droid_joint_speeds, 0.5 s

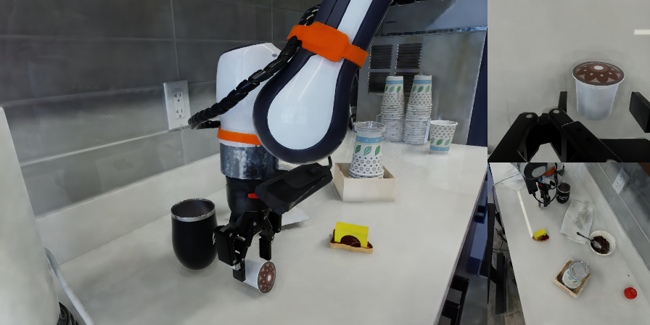R joints 22 18 7 -139 -6 156 23, 426 247 39, 0 0 -100, -20 98 0, 66. Camera 67 528 368, 76 -57 -31, -61 -79 -4

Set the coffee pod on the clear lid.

[0.00, 0.00, 0.00, -0.04, 0.00, 0.03, 0.00, 0.29]
